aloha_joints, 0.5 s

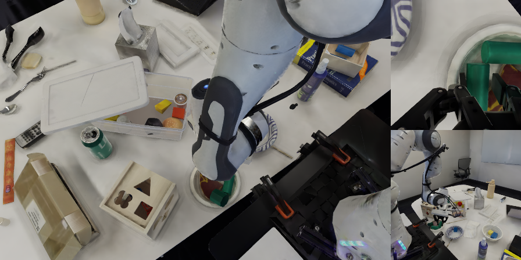R joints 13 44 3 -141 6 172 -30, 340 112 27, -23 0 -97, -60 78 14, 37. Camera 171 345 830, 35 -29 -89, -64 -77 0
[0.219, 0.767, 0.061, -2.457, 0.104, 3.002, -0.524, 0.42]

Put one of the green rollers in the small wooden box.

[0.220, 0.773, 0.061, -2.465, 0.107, 3.038, -0.526, 0.42]
